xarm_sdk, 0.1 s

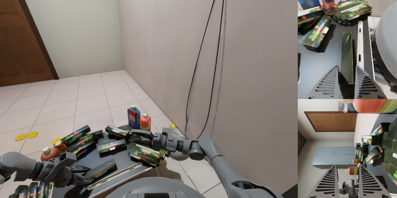R 497 112 170, 26 97 0, 0 0 -100, 64. L 355 344 31, 30 -49 -82, -85 -53 0, 49. Base. Camera 37 27 713, 84 0 -54, 0 -100 0
right.set_servo_cartesian([497.5, 111.8, 169.8, -90.0, 0.1, -14.9])
right.set_gripper_position(452)
left.set_servo_cartesian([355.3, 343.6, 31.4, 179.9, -35.0, -58.1])
left.set_gripper_position(345)
base.move(0.0, 0.0, 0.0)

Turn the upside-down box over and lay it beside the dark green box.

right.set_gripper_position(461)
left.set_servo_cartesian([355.4, 342.7, 31.1, 179.9, -35.0, -58.1])
left.set_gripper_position(306)
base.move(-0.2, 0.0, 0.0)
